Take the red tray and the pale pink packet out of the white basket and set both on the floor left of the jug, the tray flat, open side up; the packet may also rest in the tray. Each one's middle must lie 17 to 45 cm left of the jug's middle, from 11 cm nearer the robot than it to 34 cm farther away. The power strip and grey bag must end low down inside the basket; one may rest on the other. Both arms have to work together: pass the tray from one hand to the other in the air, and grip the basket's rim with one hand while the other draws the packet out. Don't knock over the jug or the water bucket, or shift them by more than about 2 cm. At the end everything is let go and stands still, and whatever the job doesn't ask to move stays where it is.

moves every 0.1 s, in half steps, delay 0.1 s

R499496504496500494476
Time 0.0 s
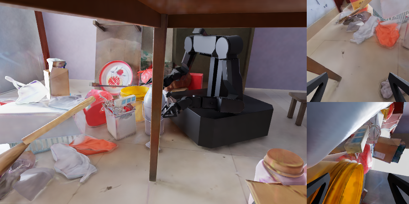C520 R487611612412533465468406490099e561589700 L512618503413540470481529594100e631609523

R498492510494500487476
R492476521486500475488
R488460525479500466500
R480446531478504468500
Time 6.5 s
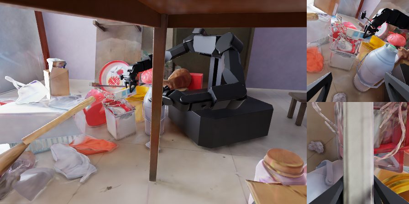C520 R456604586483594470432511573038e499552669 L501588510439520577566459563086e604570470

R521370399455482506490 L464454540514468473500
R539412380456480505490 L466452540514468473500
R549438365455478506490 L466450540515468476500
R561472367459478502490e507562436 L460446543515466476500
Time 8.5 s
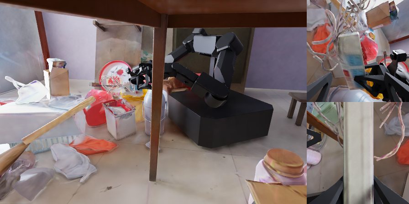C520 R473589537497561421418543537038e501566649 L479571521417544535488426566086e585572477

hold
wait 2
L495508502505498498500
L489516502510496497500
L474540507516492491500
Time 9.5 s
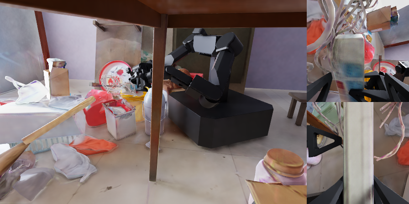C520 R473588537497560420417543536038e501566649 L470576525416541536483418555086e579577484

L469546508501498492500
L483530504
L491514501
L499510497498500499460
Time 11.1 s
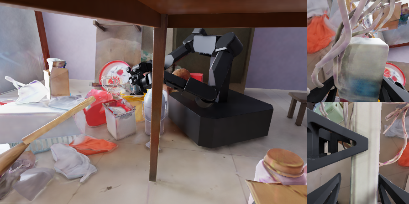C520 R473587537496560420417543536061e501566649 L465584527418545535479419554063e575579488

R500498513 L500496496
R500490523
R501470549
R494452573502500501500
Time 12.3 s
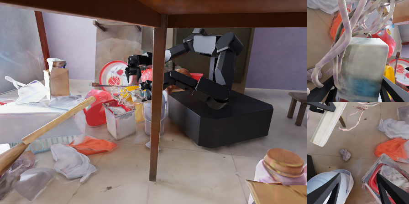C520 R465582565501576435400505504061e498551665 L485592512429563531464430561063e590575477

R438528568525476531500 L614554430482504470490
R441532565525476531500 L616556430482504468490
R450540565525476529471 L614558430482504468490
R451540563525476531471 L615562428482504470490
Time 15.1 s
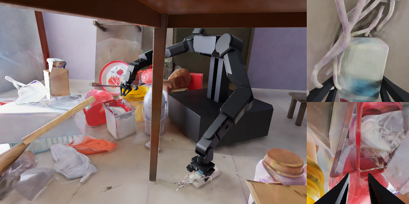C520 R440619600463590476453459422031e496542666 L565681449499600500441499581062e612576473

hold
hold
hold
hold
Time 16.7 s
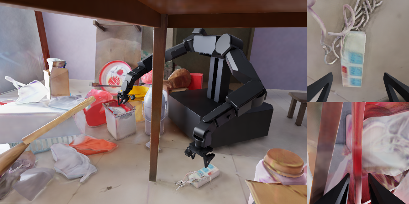C520 R435636594463589475452458423031e495551652 L560658454499600500439499579083e622565466

R498504499502500501469 L448382575503502514500
R500504500502500501469 L449382573504502512500
R501502498502500501483 L437382570505502515500
L422378565502502518500
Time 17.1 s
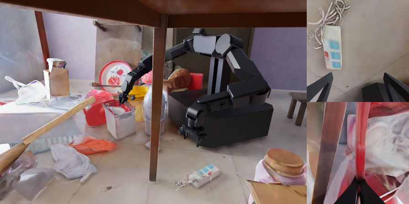C520 R435636594463590476451459423002e495551652 L551638469494600505437493577083e623562465

L411386567503500520460
L406400578505500521460
R493490497 L400412584507500520467
R488478498 L396414578507500520487e409496504
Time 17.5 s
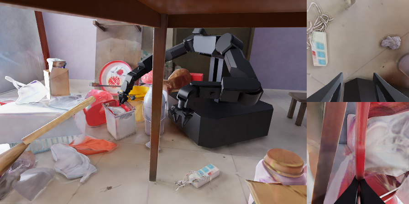C520 R435637594463590476451459423002e495551652 L534617481484598506435485574043e614562465

R479462499 L395426576506498519500e401490508
R471446498 L394430571504500518500
R471422498 L391440572506498519500
R478410500 L388448569508496518500
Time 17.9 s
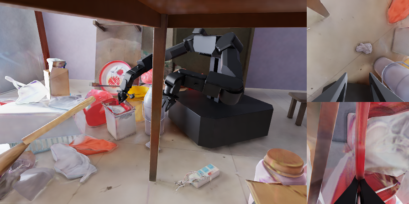C520 R434632594464591478451462422002e494548652 L513602495470595510435473571036e594562468

R488386491494498504498 L389452563509494516500
R492368486493500506498 L388450558506492517500
R510366444488498510498 L401454553505492515500e415490545
R533374408482498513498 L414460547506492513500e427490541
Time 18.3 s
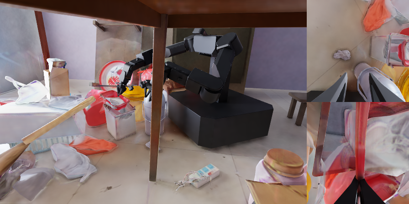C520 R433615594463591480450462422002e493540655 L491592509459590513437461567036e575563476

R555392382481494510498e502518488 L441474525503494508500
R562400369481494512498e501532468 L464488516503498503500
R570426355476496512498 L485496499
R574450361480494514498 L494498493
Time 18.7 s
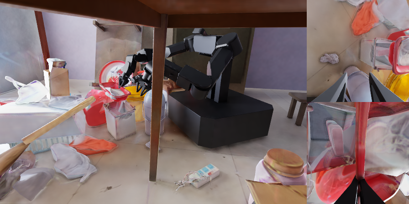C520 R441596574454584473452451427002e493542652 L480588515454588514437457565036e565562482

R567478378481496510498 L500498496
R559492390479496509498
R540498428485498507498
R528496455492498505498
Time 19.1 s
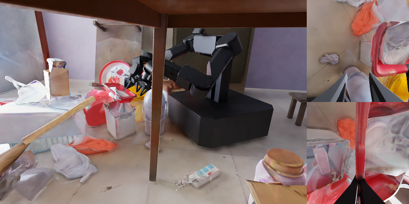C520 R453594551449578463457440432002e494551641 L480588515454588514437457564036e565562482

R506488483494500504498
R498482493
R497482497
R497482497
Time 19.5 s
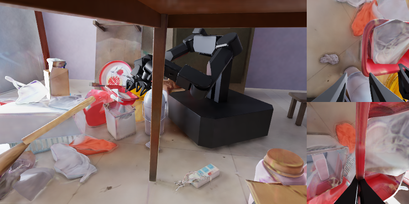C520 R455596548448577462458439433002e495554638 L480587515454588514437457564036e565562482

R497482497
R499486497
R498490499
R497492501
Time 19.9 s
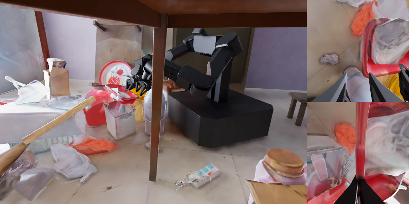C520 R456594547448576461459437434002e495554638 L480587515454588514437457564036e565562482

R497494501
R497494501
R495496502
R497498503
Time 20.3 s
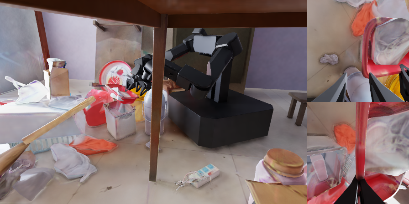C520 R456594547448576461459437434002e495554638 L480587515454588514437456564036e565562482

hold
hold
hold
hold
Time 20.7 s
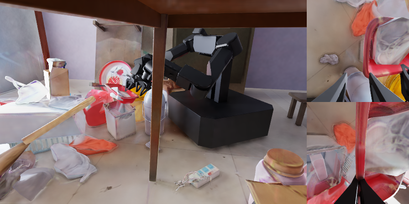C520 R455593547447575461459437434002e495554639 L480587515454588514437456564036e564562483

L492504505
L483508511502498501500
L473524520
L465536530
L469554525504500495500
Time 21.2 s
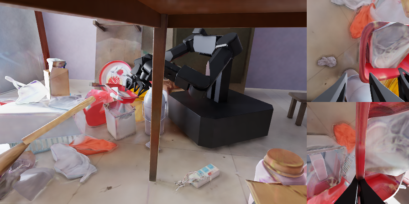C520 R455593547447575461459437434002e495554639 L475588516452586513438455564036e563563485

L475564516505498493500
L484556509502498494500
L489542511
L496524509
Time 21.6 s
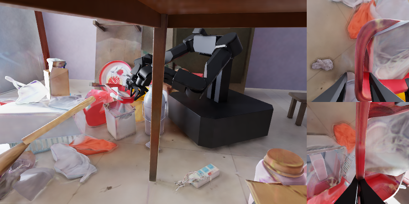C520 R455593547447575461459437434002e495554639 L470596518453587514437455564036e560567490

L500514506
L502510507503500499464
L502510507501500498464
L503512508501500496479
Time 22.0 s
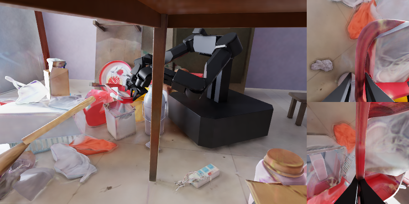C520 R455593547447575461459437434002e495554639 L470597518453587514437455564013e560567491

L503510508501500496495
L502510507
L502508505
L502506505
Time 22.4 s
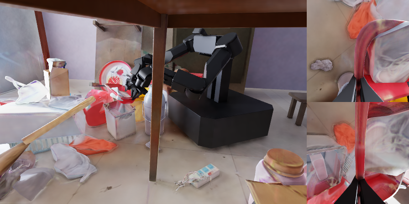C520 R455593547447575461459437434002e495554639 L469598518453587515437455563005e560567491

L501506503
L501504503
hold
hold
hold
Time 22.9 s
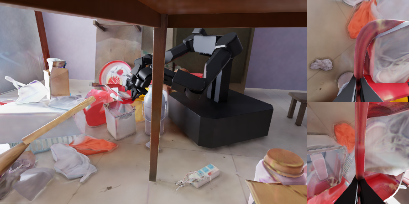C520 R455594547447576461459437434002e495554639 L470598519453587515437455563005e559568491

hold
R498498499500500500528
R499498497500500500528
R502502501503500499520 L498494499
R502504501 L494484498
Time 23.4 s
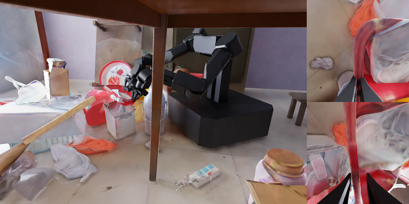C520 R455593547447575461459436435027e495554639 L471601519455588515435456562005e560569492

L494488498
L494488498
L496488499
L496488499
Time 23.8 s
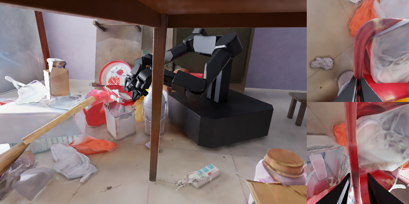C520 R455593547447575461459437434029e495554638 L471601519455588515435456562005e560569492

L496488499
L497492497
hold
hold
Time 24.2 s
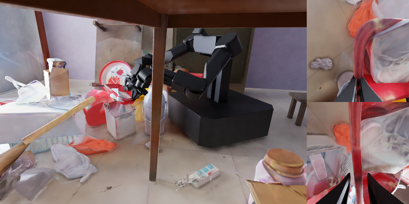C520 R455593547447575461459437434029e495554638 L470599519454588515436456563005e559568492

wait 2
R508490507500500500507
R515478512500500500507
R525458531496500499540
R526446555498500495540
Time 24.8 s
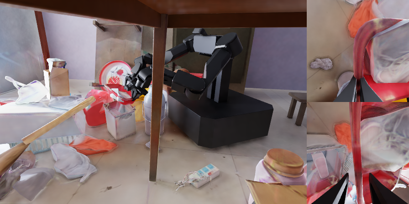C520 R457590548448576462458438434041e495554640 L470599519454588515436456563005e560568492

R481484585497506484529 L513502494
R440530597498510476510 L526504488500504500496
R409558615505518470500 L563514470500508496497
R399560620506520468500 L593526452497508492496
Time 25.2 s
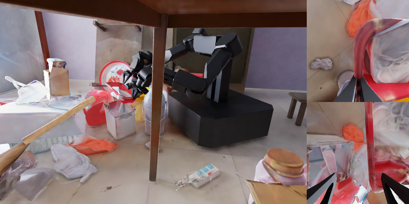C520 R455589561460582459448443436077e495552650 L472597519453587517439454565005e562568489

R395554621510522478500 L622544431496508488495
R394560640512528479500 L638542417496510488495
R442544587506516483500 L635542431497514490500
R468526539504508491500 L629546446499518491500
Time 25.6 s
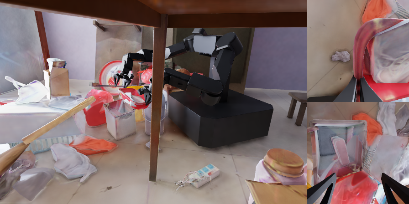C520 R438598580471589465433455441077e494544656 L494603507461590518442460571005e581568477

R486510514 L626560443498518489500
R492506510 L625568434497516486496
R499504502 L620578432497514486496
R501504503 L617584433497514486496
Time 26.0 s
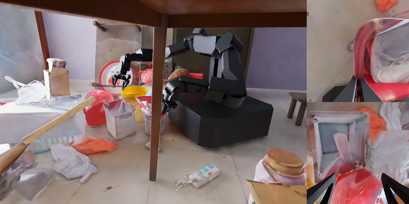C520 R435599583473590466430457443077e493542655 L517614497470593522452465580005e604566468

R501504503 L612594431497512484496
R502504501 L608602423497510484496
R502504501 L593612418497510484496
Re498490499 L586620415496508482496
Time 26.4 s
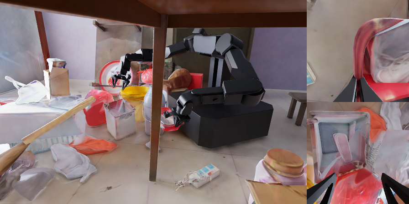C520 R435600584473590466430457443077e493542655 L535630487478594526464468587004e618563465

Re498490499 L557632412494504483497e496532518
R497498507 L538642416496504483496e469550527
R495496507 L517642442504498484497
R499498504 L501624451500496487496
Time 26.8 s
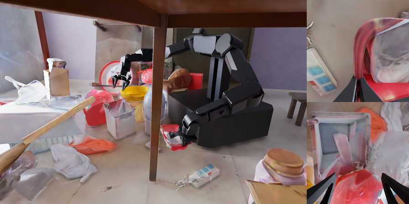C520 R436600583473590466431457442077e493541655 L543653472487596525471472591004e617567467

R499498502 L494586455498496493496
L501570464498494493497
L515570478498496493497
L512572490498496493496
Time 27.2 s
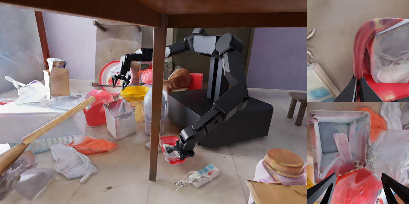C520 R435600583473590466430457442077e493541655 L540668465489596525471473592004e605574472

L513560499500496494497
L511548500500496496496
L512530496
L511516498
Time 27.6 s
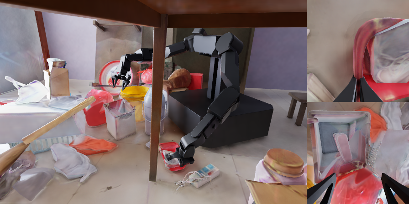C520 R436600584473590466430457442077e493541655 L541677465490597524470474592004e598577476

L508508501
L506506502
L506506502
L506508502
L505506504
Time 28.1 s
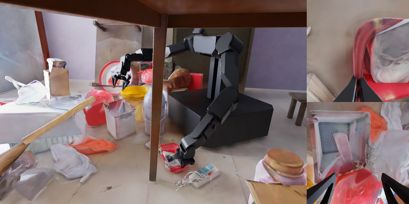C520 R436600584473590466430457442077e493541655 L542678464490597524469474592004e597578477

L503506503
L502506505
L503506503
L505506504
L502504505
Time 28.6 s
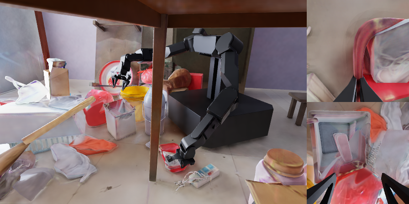C520 R436600584473590466430457442077e493541655 L542678464490597524469474592004e597578477

L502504505
L502504505501500498526
L502504505501500498527
L503502503502500501520
L507500494
L505498491
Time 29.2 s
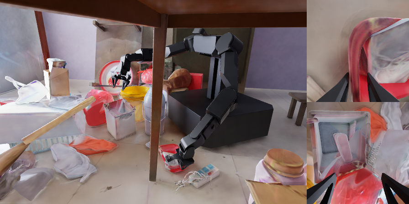C520 R436600584473590466430457442077e493541655 L541679466490596525470474592029e596578477

L504498491
L502498494
L503484493
L504472489
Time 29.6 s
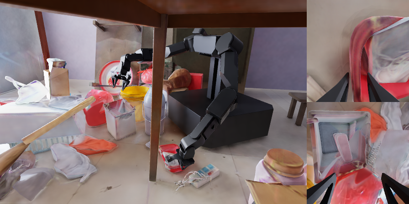C520 R436600584473590466430457442077e493541655 L541679465491597524469474592029e597578477

L504434491501498503507
L507410494505494504507
L490402537515486516500
L469406578525472524500
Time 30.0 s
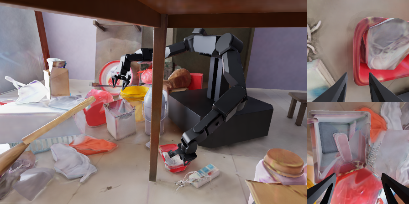C520 R436600584473590466430457442077e493541655 L542666463488596526462471588035e607574472

L465414615531474527500
L464416619531472527500
L453412613528470523500e556534527
L447412613525470520500e539546538
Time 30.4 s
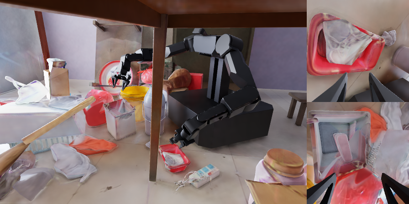C520 R436600584473590466430457442077e493541655 L536651482467586539446449567035e620576473

L421416624525470520500
L412422638522478515500
L400426623516482508500
L391426608511484504500
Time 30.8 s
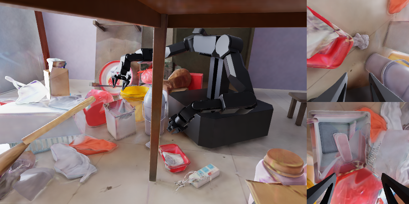C520 R436600584473590466430457442077e493541655 L525640502454579539434439545035e620585481

L375424600506488502500
L378436603503492499500
L381454600499496497500e359518567
L379464593497498497500e359506573
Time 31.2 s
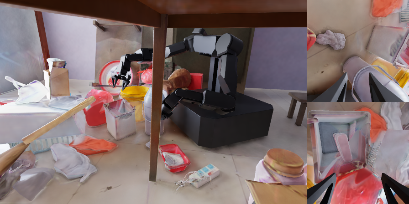C520 R436600584473590466430457442077e493541655 L503628519451580535428440536035e598591491

R493514502503502503500 L381480594493502497500
R489524502505502508500 L378490586483508500500
R479560505510508519500 L382504581478516502500
R473594503514512525500 L380514574473520505500
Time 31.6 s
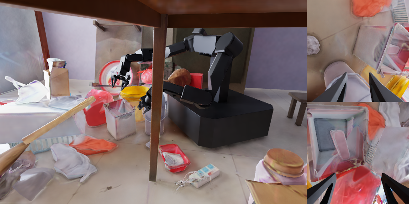C520 R432601584465588468432453444077e493542655 L479624536452582530430443543035e571589504

R485622501516510521500 L399520563474518501500
R483618500518510522500 L416520552477514500500
R486582503513508516500 L444516530483510500500
R495556502508506507500 L467512520490506498500
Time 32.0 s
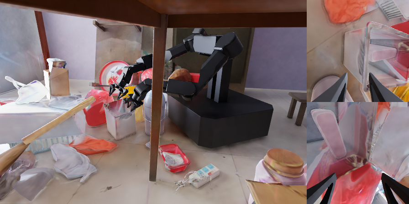C520 R425619585446582480438446444077e495551649 L459626549451585522438449560035e553580515

R495526502505504504500 L485508505494502498500
R502516501 L492500503
R506512496 L493494506
R506510496 L493490508
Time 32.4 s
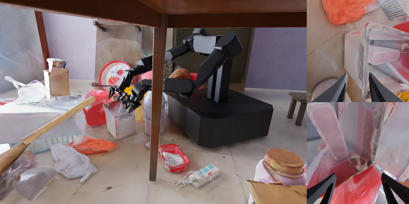C520 R424623586443581483438445444077e495553647 L457629549453586520438452562035e549577518

R506510496 L493490508
R506510496 L493492506
R505510498 L497496503
R504508500
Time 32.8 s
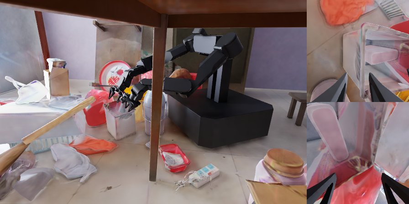C520 R424623585444581483438445444077e495554646 L456628550453586520439452563035e548577518

R502504501
hold
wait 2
L490510505
L480522507
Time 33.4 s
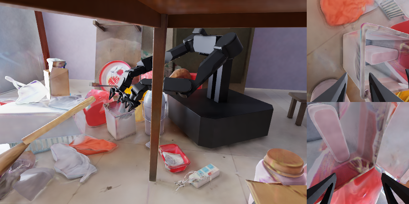C520 R424624585444581484438446444077e495554646 L456628550452586520439452563035e548576519

L474538512
L471550508
L480552503501496496500
L488546498502494494500
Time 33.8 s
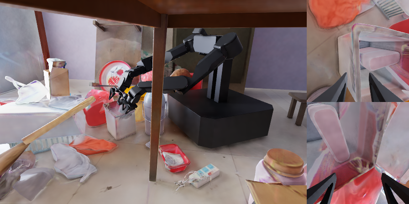C520 R424624585444581484438446444077e495554646 L449634554451585520442451565035e543573525

L498528493502494494500
L503514493502496494500
L500502496
hold
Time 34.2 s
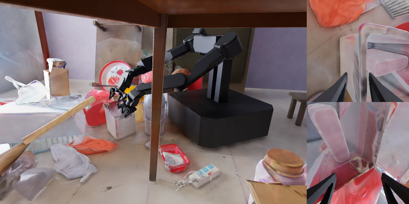C520 R424624585444581484438446444077e495554646 L449639553453586519440453565035e540570529

L497496501504498501495
L497496503504498501495
L499496502502500501492
L499498502502500501492
